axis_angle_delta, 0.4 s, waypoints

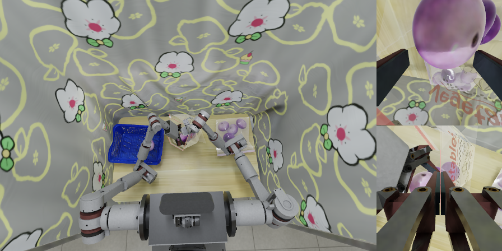R 436 -9 286, 32 10 -94, 34 -94 2, 1. L 413 0 181, -12 -52 -85, 99 4 -16, 77. Camera 63 -7 1347, 35 -1 -94, -3 -100 0

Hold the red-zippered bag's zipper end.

right position: 0.1 0.1 0.2; rotation: 0.65 -0.74 -0.19 0.8; gripper: 0.0
left position: -0.9 2.5 5.3; rotation: -0.85 -0.49 -0.17 0.3; gripper: 4.7
